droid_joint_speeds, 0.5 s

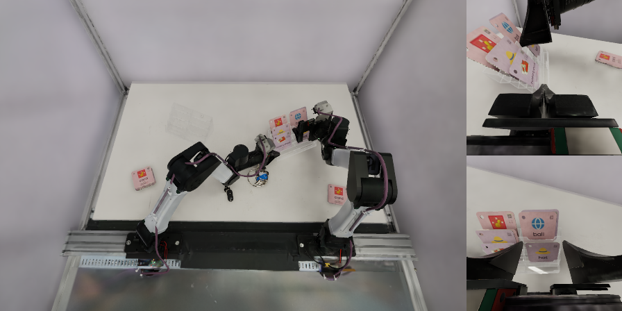R joints -4 99 44 36 -27 -8, 459 -266 95, 87 40 -30, 42 -91 0, 90. L joints -48 134 64 70 16 1, 354 -153 41, 42 -90 -7, -91 -42 -2, 0. Camera -179 11 941, 50 2 -87, 2 -100 -1

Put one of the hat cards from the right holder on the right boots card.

[0.00, 0.00, -0.01, 0.00, 0.00, 0.00, 0.00, 0.00, 0.00, 0.01, 0.00, 0.00, 0.00, 1.00]
